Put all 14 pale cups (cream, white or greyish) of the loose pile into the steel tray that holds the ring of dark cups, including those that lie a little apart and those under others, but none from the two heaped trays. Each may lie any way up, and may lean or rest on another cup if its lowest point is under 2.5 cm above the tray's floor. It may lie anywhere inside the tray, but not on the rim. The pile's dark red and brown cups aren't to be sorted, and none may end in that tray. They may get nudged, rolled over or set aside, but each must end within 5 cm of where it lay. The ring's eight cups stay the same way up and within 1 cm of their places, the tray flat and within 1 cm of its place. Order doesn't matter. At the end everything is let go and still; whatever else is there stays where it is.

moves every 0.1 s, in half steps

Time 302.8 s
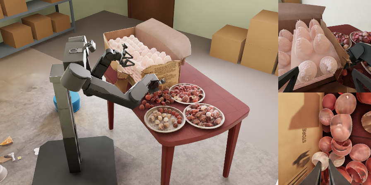C534 R522791683491590542547541421013e494737594 L492734698592537513514501401100e405783700

R513448506
R505444505
R500442502
R503444496
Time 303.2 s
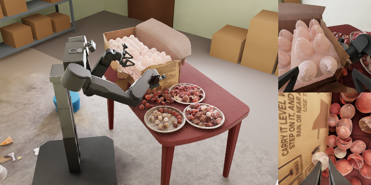C534 R523782684491591541547540422013e496733595 L492734698592537513514501401100e405783700

R506460497
R506478497
R505494495
R505498493
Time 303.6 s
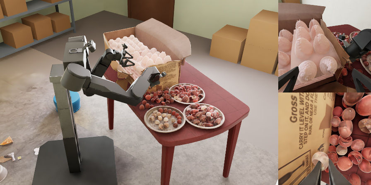C534 R523779685492590542548541422013e497731594 L492734698592537513514501401100e405783700

R505498493
R505500495
R503500496
hold
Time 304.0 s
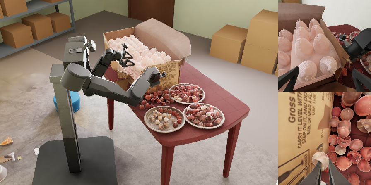C534 R523779684492590543547541422013e497731592 L492734698592537513514501401100e405783700

hold
R502494470
R504490440
R508492443
R504496444498502500500
